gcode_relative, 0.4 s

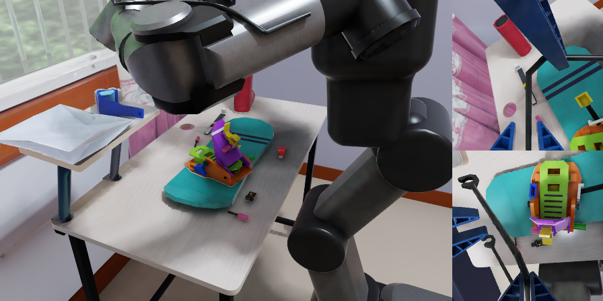R 342 -38 352, -2 30 -95, -24 -93 -29, 5. L 394 6 336, -1 -87 -49, -86 26 -44, 17. Camera -64 816 601, 35 -79 -50, -91 -41 0

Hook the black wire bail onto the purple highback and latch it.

T1 G91 G1 X-19.4 Y1.1 Z-22.7 A-2.2 B19.8 C-33.8 S0.0
T2 G91 G1 X-15.9 Y44.5 Z-2.2 A-1.6 B-1.5 C1.8 S17.0
